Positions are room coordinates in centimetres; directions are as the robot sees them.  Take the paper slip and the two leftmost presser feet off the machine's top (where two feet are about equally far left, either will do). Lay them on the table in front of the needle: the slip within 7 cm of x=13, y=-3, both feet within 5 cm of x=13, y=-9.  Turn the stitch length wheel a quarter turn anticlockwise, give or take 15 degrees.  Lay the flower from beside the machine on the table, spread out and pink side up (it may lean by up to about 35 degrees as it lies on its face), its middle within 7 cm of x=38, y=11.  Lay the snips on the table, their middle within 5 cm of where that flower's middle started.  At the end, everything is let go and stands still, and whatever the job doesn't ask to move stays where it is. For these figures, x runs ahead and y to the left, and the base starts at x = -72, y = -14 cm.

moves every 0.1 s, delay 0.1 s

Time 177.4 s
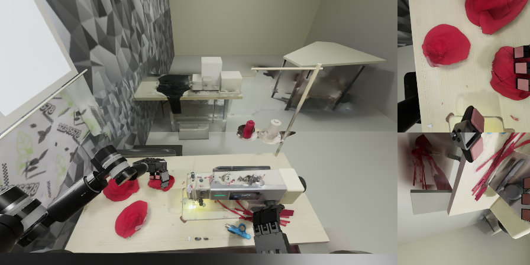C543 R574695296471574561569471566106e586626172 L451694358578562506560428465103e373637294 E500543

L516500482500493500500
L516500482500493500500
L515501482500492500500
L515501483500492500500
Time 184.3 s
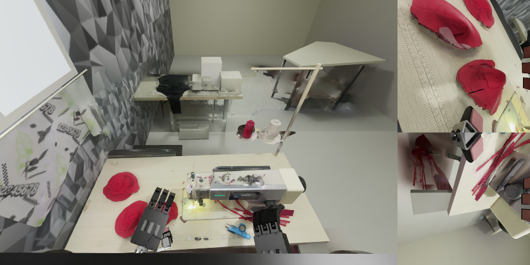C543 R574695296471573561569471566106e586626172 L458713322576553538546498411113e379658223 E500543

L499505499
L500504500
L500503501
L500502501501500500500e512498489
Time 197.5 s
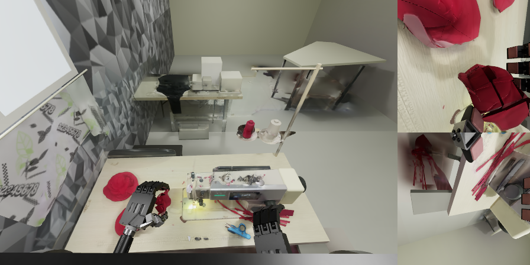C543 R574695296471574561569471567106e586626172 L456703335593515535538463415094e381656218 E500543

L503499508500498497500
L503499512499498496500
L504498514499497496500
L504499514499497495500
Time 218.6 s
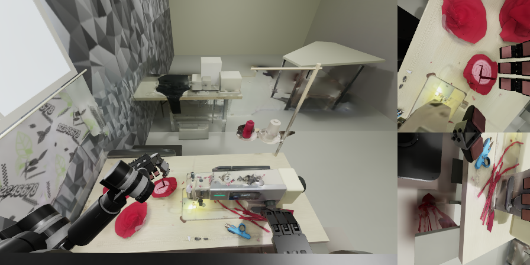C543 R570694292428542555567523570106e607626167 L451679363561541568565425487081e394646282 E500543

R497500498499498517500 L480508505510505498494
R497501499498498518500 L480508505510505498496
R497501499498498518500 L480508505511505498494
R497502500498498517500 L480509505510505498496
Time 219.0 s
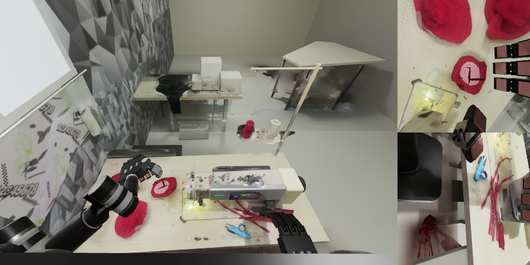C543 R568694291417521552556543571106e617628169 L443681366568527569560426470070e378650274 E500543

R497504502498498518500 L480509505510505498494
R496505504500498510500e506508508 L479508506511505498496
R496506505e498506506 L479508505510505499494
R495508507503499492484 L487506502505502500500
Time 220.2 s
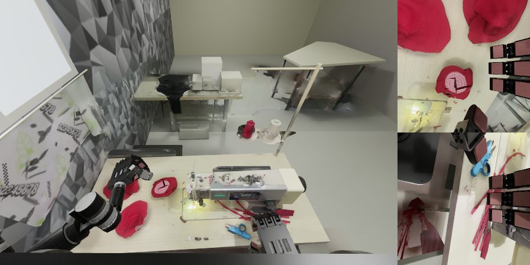C543 R562708305422542547558516580054e610641183 L433685369574511566554431451059e361650264 E500543

R492515518505498483487
R495508510503499491500
R498502503
hold
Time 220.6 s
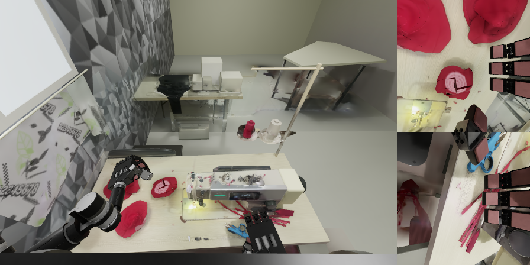C543 R559712310430553548558501582042e604644189 L433685369574511566554431451059e361650264 E500543

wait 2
R498505500
R497511500
R498511500
R499508500
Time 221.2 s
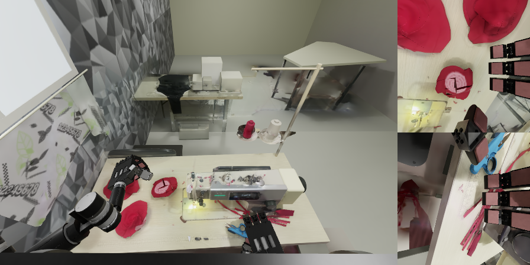C543 R559715310430553549558501582042e603645191 L433685369574511566554431451059e361650264 E500543

R499507500
R500506501
R500506501
R500506500
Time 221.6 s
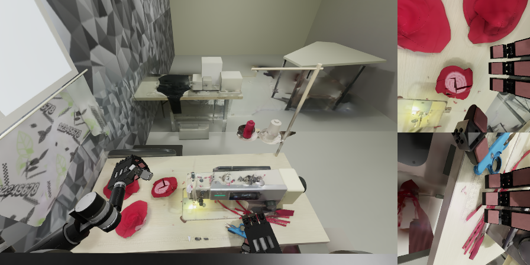C543 R558718310430553549558501582041e603646193 L433685369574511566554431451059e361650264 E500543

R499504502
R497501503
R497500504500500500493
R497500504500500500493
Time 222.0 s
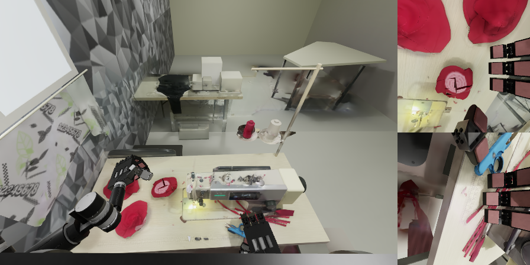C543 R558719311430553549558501582038e602647194 L433685369574511566554431451059e361650264 E500543

R498500503500500500479
R500500501500500500478
hold
R500500499
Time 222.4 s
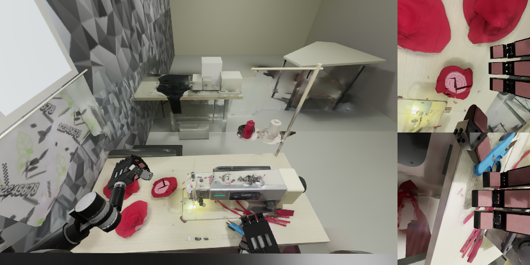C543 R557719312430553549558501582013e602647195 L433685369574511566554431451059e361650264 E500543

hold
hold
hold
R500494500
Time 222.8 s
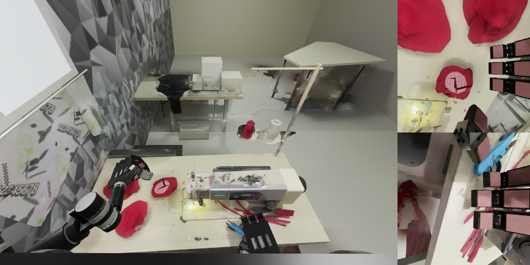C543 R557719312430553549558501582013e602647194 L433685369574511566554431451059e361650264 E500543

R500488500
R500486499
R500487499
R500487500
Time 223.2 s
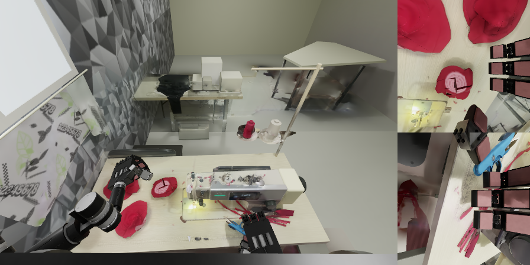C543 R557714312430553549558501582013e602645192 L433685369574511566554431451059e361650264 E500543

R500486500
R500492499
hold
hold
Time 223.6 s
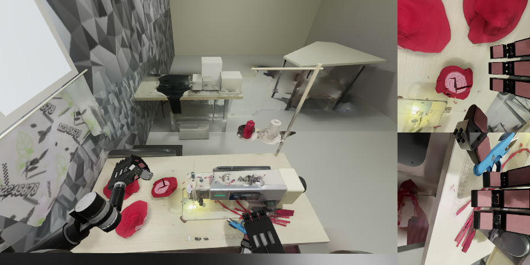C543 R557710312430553549558501582013e603644189 L433685369574511566554431451059e361650264 E500543

hold
R500494500
R500488500
R500486500
R500490500
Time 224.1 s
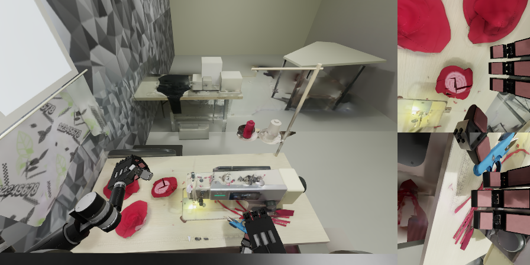C543 R557707312430553549558501582013e603643188 L433685369574511566554431451059e361650264 E500543

R500496500
hold
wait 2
R478502493500493500500
R455504486500486500500
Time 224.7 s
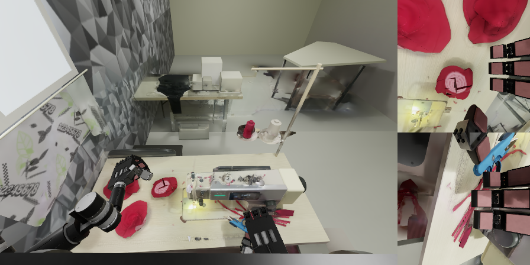C543 R555705311429553547556501583013e604643187 L433685369574511566554431451059e361650264 E500543

R448504484500484500500
R448503484500484500500
R448503488500484500500
R448503491500485500500
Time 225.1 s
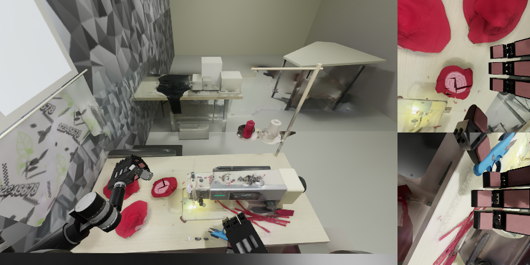C543 R533707304420553529535502594013e607646192 L433685369574511566554431451059e361650264 E500543

R448502496500489500500
R446501500500492500500
R445500504501493500500
R445500506501493500500
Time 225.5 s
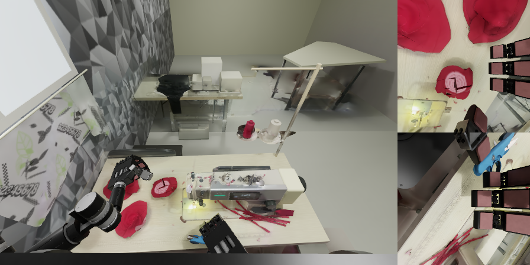C543 R510708303417553516520502598013e602650201 L433685369574511566554431451059e361650264 E500543

R444500506500493501500
R444500506500493501500
R445500507500493500500
R444500507500493500500
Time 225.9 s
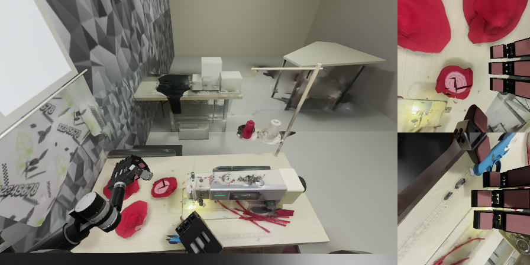C543 R487709305415553507509502600013e589652213 L433685369574511566554431451059e361650264 E500543

R452502513501493500500
R460505519501494500500
R478510533500497500500
R492514545
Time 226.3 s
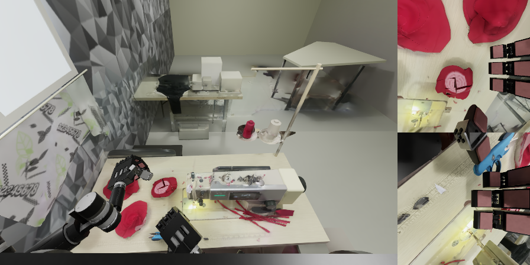C543 R468712312415553499500501600013e576650230 L433685369574511566554431451059e361650264 E500543

R499514543
R500511536
R501507527
R501504520
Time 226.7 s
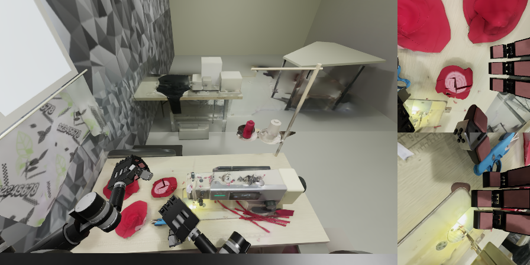C543 R468717328415553499500502600013e569646250 L433685369574511566554431451059e361650264 E500543

R500501511
R500499503
hold
Re498498503
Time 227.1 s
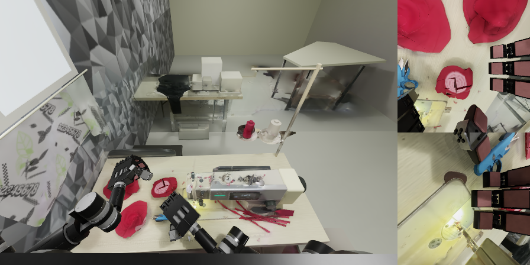C543 R468718332415553499500501600013e567643257 L433685369574511566554431451059e361650264 E500543

Re497497504
hold
hold
hold
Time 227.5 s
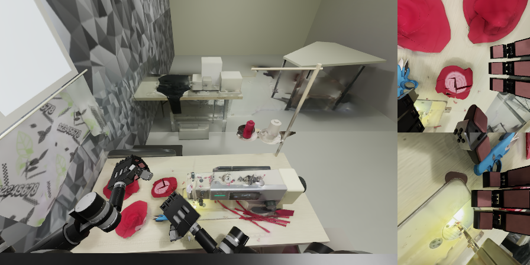C543 R468718332415553499500501600013e566642257 L433685369574511566554431451059e361650264 E500543

hold
hold
hold
hold
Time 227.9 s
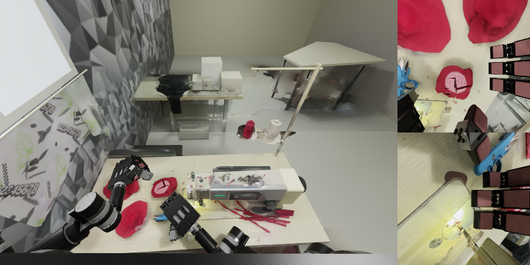C543 R468718332415553499500501600013e566642258 L433685369574511566554431451059e361650264 E500543

R499501501e495494509
R499502501e492491514
R499500502
R499501502
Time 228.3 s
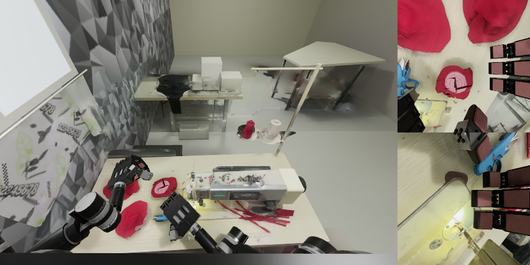C543 R468718332415553499500502600013e564640261 L433685369574511566554431451059e361650264 E500543

R499502502
R499501502
R499502501e500506495
R499502501
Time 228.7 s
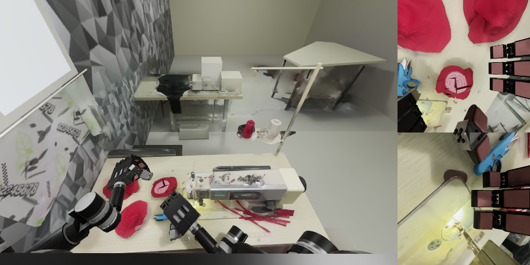C543 R468718333415553499500502600013e563639262 L433685369574511566554431451059e361650264 E500543

R499502501
R499501501501501500524e501505495
R499501500500501500524e502505494
R499501499500500501507
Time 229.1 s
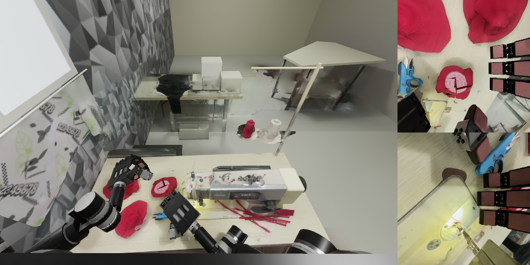C543 R468718333415553500501502600033e564640261 L433685369574511566554431451059e361650264 E500543

hold
hold
hold
hold
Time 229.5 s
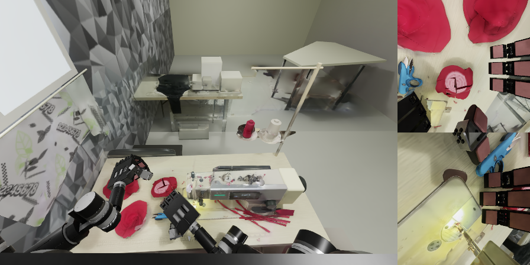C543 R468718333415553500501502600036e564640260 L433684369574511566554431451059e361650264 E500543

hold
R500493499
R501485498
R504484493
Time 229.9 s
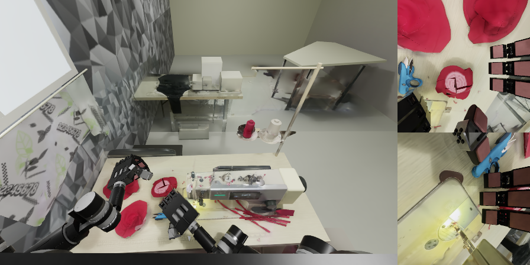C543 R467716333415553500501502600036e567643256 L433684369574511566554431451059e361650264 E500543

R502485488
R501490469
R501494452
R509496452
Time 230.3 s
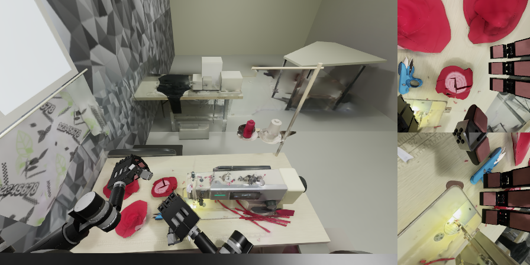C543 R468710324415552500501501600036e576650242 L433684369574511566554431451059e361650264 E500543

R517495459
R533496473499503500500
R545498484499506500500
R551498489500506500500
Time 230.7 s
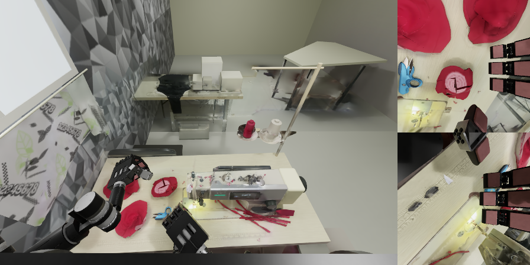C543 R478707310415552503504502600036e587654224 L433684369574511566554431451059e361650264 E500543

R553498490500506500500
R554498491500506500500
R554498491499506500500
R551494488498507500500
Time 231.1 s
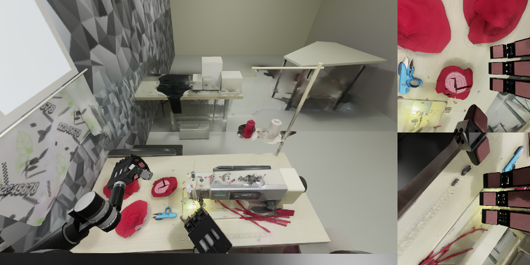C543 R501706306415552511514502599036e602654210 L433684369574511566554431451059e361650264 E500543

R549491485498507500500
R545486479495509501500
R542481475492511502500e505473447
R539478472491512502500e500467445
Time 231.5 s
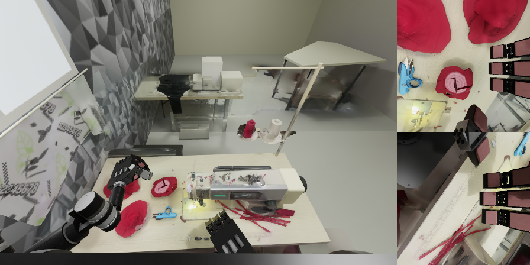C543 R522700299417552519526507596036e612648194 L433684369574511566554431451059e361650265 E500543

R540477472491513502500
R521487482495507502500
R505498494
hold
